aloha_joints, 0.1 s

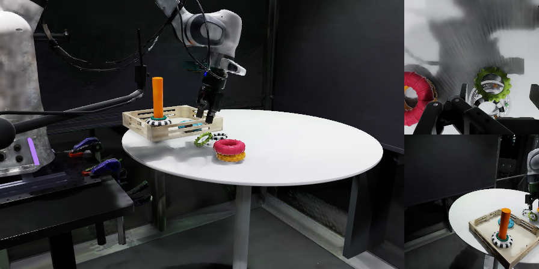R joints -2 27 -4 -113 2 122 4, 532 -52 88, -29 4 -96, 16 99 -1, 84. Camera -48 -1037 359, 49 83 -27, 86 -50 0
[-0.041, 0.475, -0.063, -1.977, 0.027, 2.137, 0.063, 0.95]

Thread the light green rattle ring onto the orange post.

[-0.036, 0.515, -0.063, -1.918, 0.025, 2.103, 0.086, 0.95]
